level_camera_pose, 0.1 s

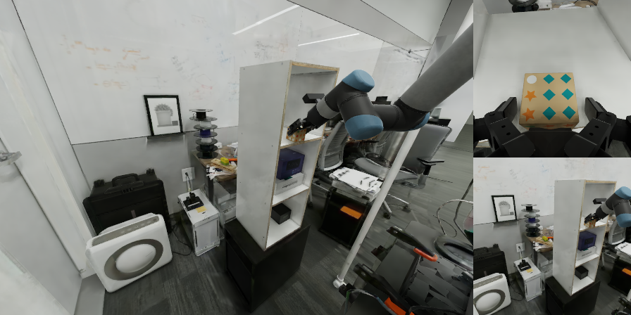R 274 181 696, -29 71 64, 91 0 41, 85. Camera 216, 1 40 91, 100 -3 0
R568545424471571564591500541085

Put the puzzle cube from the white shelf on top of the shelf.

R568547426471571564591499542085
